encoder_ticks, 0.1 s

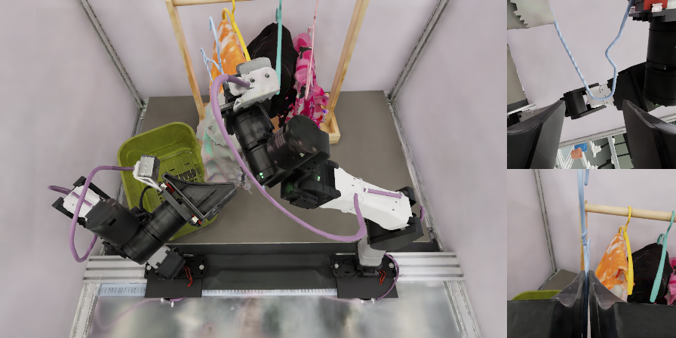R joints 85 100 130 2 58 -28, 203 71 612, 89 37 25, 39 -92 -1, 4. L joints -122 44 66 5 -74 -46, 49 77 506, 69 -71 12, -29 -12 95, 64. Camera -175 11 973, 49 3 -87, 0 -100 -4
3015,3187,3526,2066,2706,1735,4,660,2547,2797,2109,1205,1529,64

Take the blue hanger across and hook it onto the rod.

3015,3187,3521,2072,2705,1736,0,673,2556,2802,2109,1209,1522,66
